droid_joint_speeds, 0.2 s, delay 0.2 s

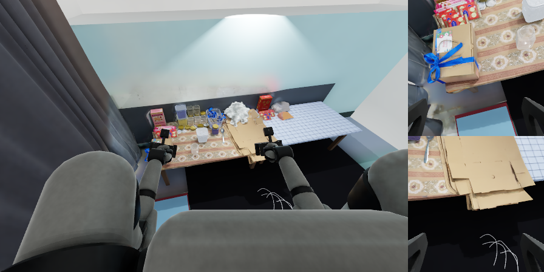R joints 5 14 1 -96 1 41 0, 587 -279 377, 72 -12 -68, 1 -98 18, 89. L joints 7 15 1 -97 0 40 0, 581 287 374, 73 13 -67, -2 -98 -21, 89. Torso joints 640. Base. Camera 67 59 1004, 69 1 -72, 0 -100 -1

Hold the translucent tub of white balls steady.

[0.00, 0.00, 0.00, 0.00, 0.00, 0.00, 0.00, 0.01, 0.00, 0.00, 0.00, 0.00, 0.00, 0.00, 0.00, 0.01, 0.000, 0.047, 0.018, -0.02]
